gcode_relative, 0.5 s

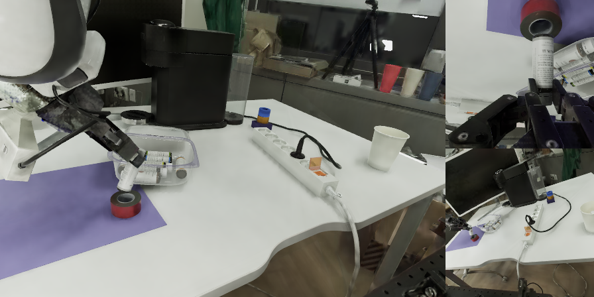R 484 177 107, 19 -63 -75, 96 28 0, 22. Camera 54 282 335, 76 -50 -42, -50 -86 12

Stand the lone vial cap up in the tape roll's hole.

G91 G1 X1.0 Y-1.5 Z-13.6 A0.4 B-0.1 C0.1 S0.4
